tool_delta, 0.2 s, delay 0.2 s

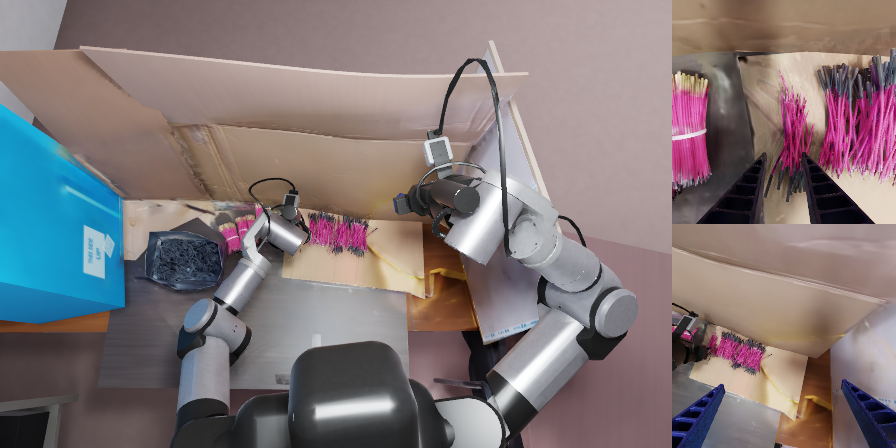R 177 795 338, -12 82 55, 97 -2 24, 103. L -134 1238 377, 3 95 31, 99 1 -12, 34. Camera 1261, -1 95 32, 100 1 0

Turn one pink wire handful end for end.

L503509486499500500501
